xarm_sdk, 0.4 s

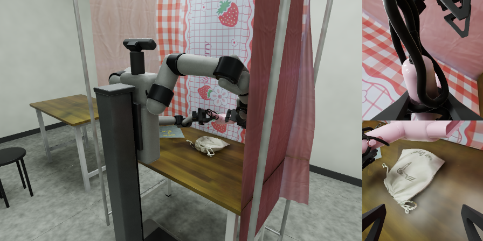R 401 -275 228, 49 57 -66, 51 -80 -32, 90. L 444 -119 233, 26 -93 26, -33 -33 -88, 31. Camera -639 -755 651, 73 60 -34, 64 -77 0
right.set_servo_cartesian([401.1, -274.6, 228.2, -154.0, -42.7, 14.0])
right.set_gripper_position(846)
left.set_servo_cartesian([443.8, -119.2, 233.3, -73.9, -23.2, -170.8])
left.set_gripper_position(291)

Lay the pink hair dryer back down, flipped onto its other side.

right.set_servo_cartesian([406.5, -278.4, 229.5, -158.9, -40.5, 24.0])
right.set_gripper_position(850)
left.set_servo_cartesian([426.5, -129.8, 219.6, -80.7, -17.8, -173.0])
left.set_gripper_position(0)
